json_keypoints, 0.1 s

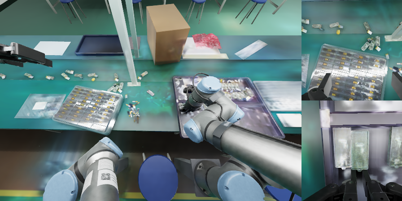R 355 -230 16, 0 0 -100, 3 -100 0, 12. L 374 374 408, 48 2 -88, 1 -100 -2, 88. Camera 125 0 640, 45 1 -89, 1 -100 0
{"right": {"points": [355.3, -230.4, 136.5, 354.5, -214.2, 16.6, 355.6, -245.7, 16.4]}, "left": {"points": [316.6, 371.6, 513.7, 374.4, 320.4, 407.3, 373.0, 427.9, 409.1]}}

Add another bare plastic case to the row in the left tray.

{"right": {"points": [360.1, -230.3, 135.9, 359.2, -214.1, 16.0, 360.2, -245.8, 15.9]}}
